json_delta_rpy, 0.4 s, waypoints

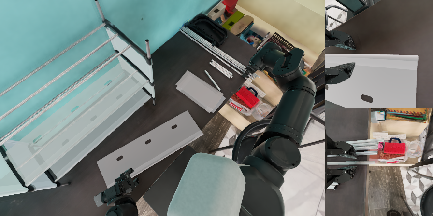R 216 -796 20, 6 -14 -99, 2 99 -14, 21. L 290 148 14, 4 -28 -96, 96 -27 12, 34. Camera 206 16 996, 24 -25 -94, -72 -69 0

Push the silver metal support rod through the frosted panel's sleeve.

{"right": {"position": {"x": 2.1, "y": 1.9, "z": -7.4}, "rotation": {"roll": -0.1, "pitch": 0.5, "yaw": 0.5}, "grip": 0.18}, "left": {"position": {"x": 1.0, "y": 0.3, "z": -2.7}, "rotation": {"roll": -0.5, "pitch": -0.2, "yaw": -0.5}, "grip": 0.36}}
